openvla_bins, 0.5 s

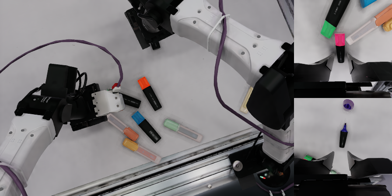R 19 -169 695, -12 -14 98, 89 -45 5, 50. L -172 36 718, 33 3 95, 27 96 -12, 50. Camera 734, 0 -14 -99

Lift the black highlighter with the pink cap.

118 128 121 179 110 76 144 128 128 128 128 129 128 27
